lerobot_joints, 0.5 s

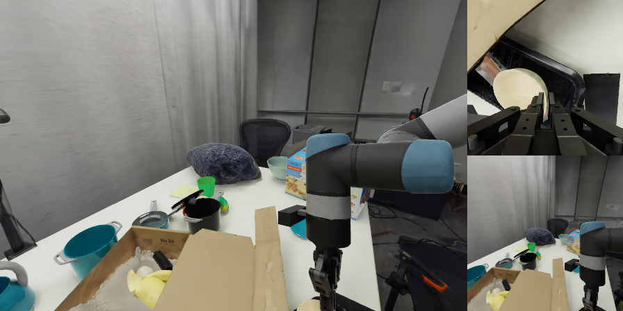R joints -189 -88 128 -117 -72 -2, 385 155 75, -17 34 -92, -18 -93 -31, 5. Camera 394 445 444, 51 -79 -33, -84 -54 -2
{"j1.pos": -188.6, "j2.pos": -88.0, "j3.pos": 128.1, "j4.pos": -116.8, "j5.pos": -71.9, "j6.pos": -2.2, "grip.pos": 6}

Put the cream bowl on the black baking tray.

{"j1.pos": -187.8, "j2.pos": -85.1, "j3.pos": 130.2, "j4.pos": -121.8, "j5.pos": -71.5, "j6.pos": -1.3, "grip.pos": 26}
